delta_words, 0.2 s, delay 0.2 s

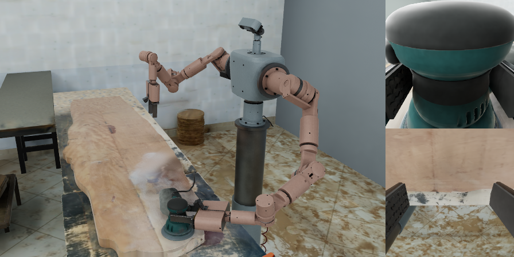R -235 684 2137, -4 100 -2, -35 0 94, 82. L -57 770 1209, -96 10 28, 28 0 96, 64. Camera 886, 0 34 94, 100 0 0

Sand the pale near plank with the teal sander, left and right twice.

L left 6 down 1 away 25 cw 3 close 40
